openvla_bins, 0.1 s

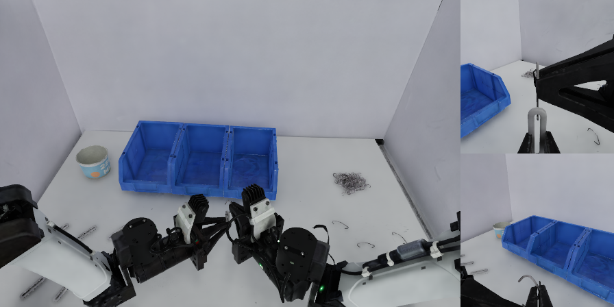R 9 114 619, -54 -54 65, 84 -34 41, 3. L -15 148 649, 83 -32 45, 55 55 -63, 12. Camera 706, 2 -76 -65

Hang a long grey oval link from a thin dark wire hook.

128 128 128 128 128 128 4 128 128 128 128 128 128 22
